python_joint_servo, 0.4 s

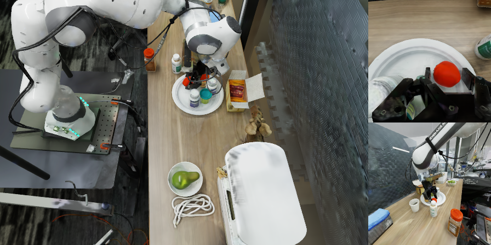R joints 12 23 6 -108 2 105 12, 481 173 29, -43 -4 -90, -9 100 0, 55. Camera 537 -473 931, -5 45 -89, 99 11 0
arm.servo_j([0.208, 0.400, 0.109, -1.878, 0.036, 1.839, 0.212])
arm.gripper.move(0.055)

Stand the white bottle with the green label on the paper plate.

arm.servo_j([0.211, 0.317, 0.116, -1.851, 0.044, 1.736, 0.217])
arm.gripper.move(0.054)
